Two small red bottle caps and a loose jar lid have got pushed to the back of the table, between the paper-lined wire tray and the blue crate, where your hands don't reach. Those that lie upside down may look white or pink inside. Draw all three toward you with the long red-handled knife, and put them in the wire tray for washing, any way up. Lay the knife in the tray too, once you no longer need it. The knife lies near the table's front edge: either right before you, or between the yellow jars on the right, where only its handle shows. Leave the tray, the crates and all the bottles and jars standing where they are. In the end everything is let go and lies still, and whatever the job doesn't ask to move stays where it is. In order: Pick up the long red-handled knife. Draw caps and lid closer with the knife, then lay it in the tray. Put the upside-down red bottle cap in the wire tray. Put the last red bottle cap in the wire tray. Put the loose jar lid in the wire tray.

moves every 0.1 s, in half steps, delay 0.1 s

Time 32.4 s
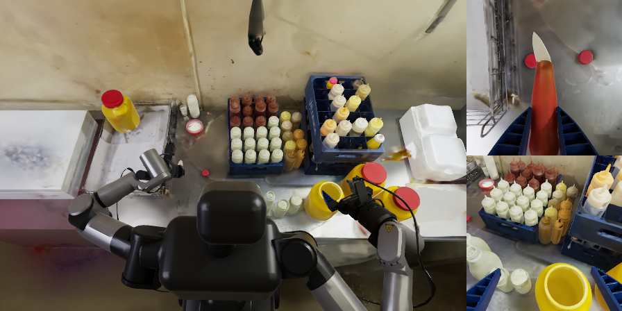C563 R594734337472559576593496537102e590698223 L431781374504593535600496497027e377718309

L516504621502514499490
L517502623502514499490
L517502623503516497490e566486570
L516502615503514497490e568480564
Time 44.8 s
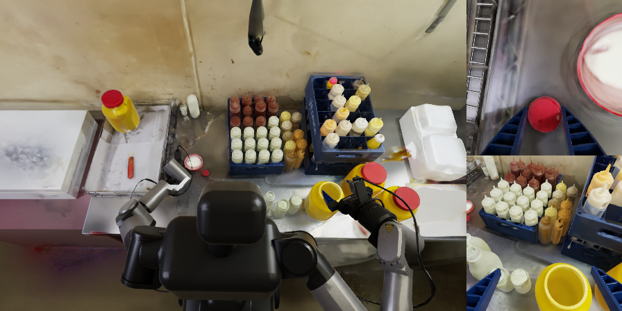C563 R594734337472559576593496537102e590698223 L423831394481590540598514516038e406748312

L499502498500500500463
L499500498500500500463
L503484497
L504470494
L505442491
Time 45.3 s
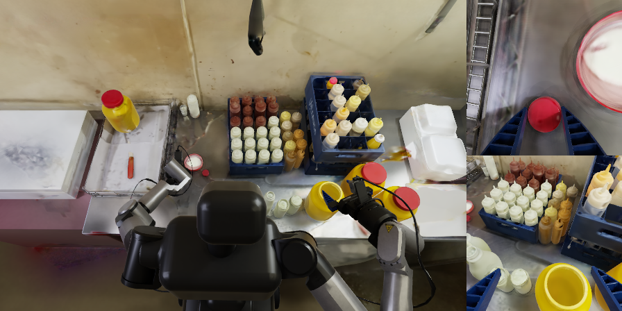C563 R594734337472559576593496537102e590698223 L424829393481590540598514516038e405747312

L507422486
L507434491
L505456496
L500480496
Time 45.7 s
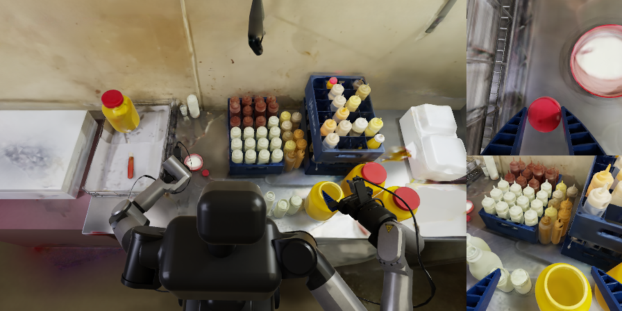C563 R594734337472559576593496537102e590698223 L425816391481590540598514516038e401745312

L500492500
hold
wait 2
L501482502
L502466504499498498490
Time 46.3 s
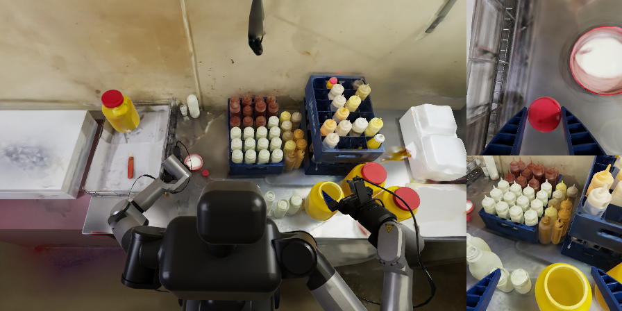C563 R594734337472559576593496537102e590698223 L425815391481590540598514516038e400744312

L503428512502498495490
L501402513502496495490
L475406519504496494490
L448424520504496494490
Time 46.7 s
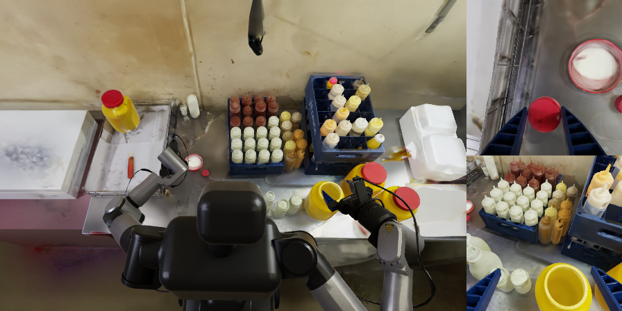C563 R594734337472559576593496537102e590698223 L425800392483590539598511518038e396739314

L404458514503494492490
L380484514503496492490
L361502511500494494490
L364502512501492493490e450456469
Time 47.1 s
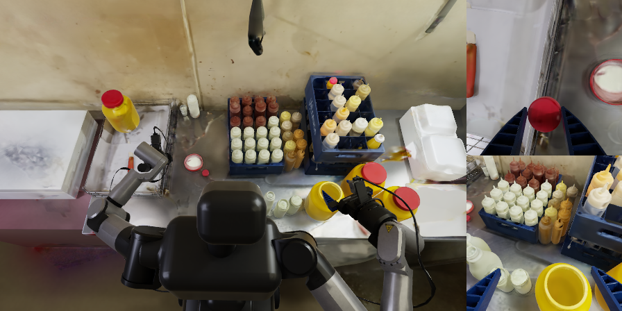C563 R594734337472559576593496537102e590698223 L406793395487591541598504520038e386731310

L380518509502492495490e466468475
L396534505501494497490
L433568500
L452588501
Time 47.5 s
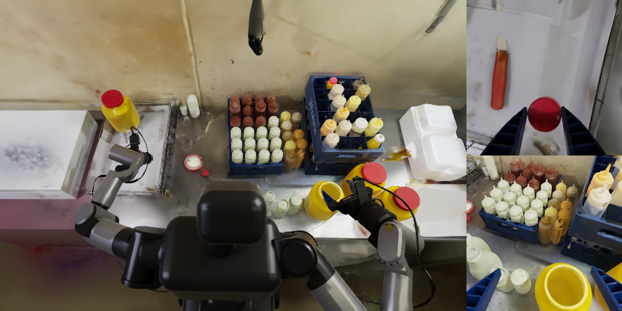C563 R594734337472559576593496537102e590698223 L383797398489590542597500524038e380727306

L479610496
L485614495
L496596495
L499574498
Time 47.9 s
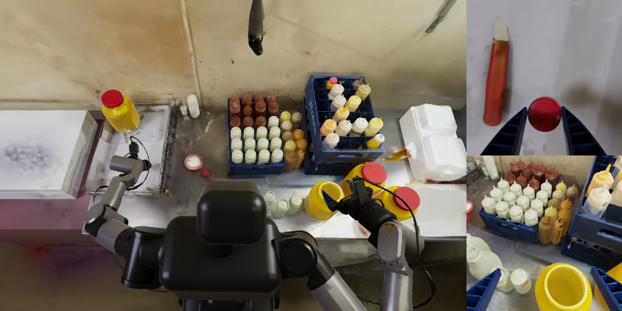C563 R594734337472559576593496537102e590698223 L378818398489590541597500525038e385734307

L501548502
L502534499
L501514502500500500517
L501506502500500500517
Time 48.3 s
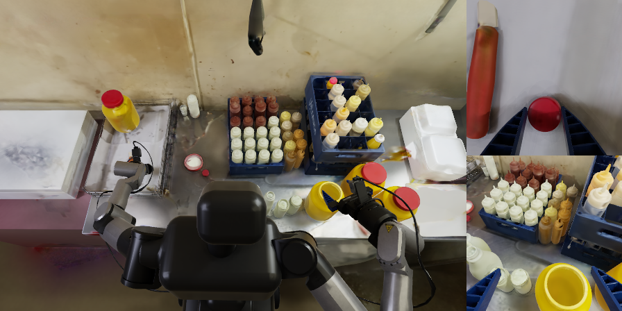C563 R594734337472559576593496537102e590698223 L378827397489591541597500525038e390738309

L501500502500500500514
hold
hold
hold
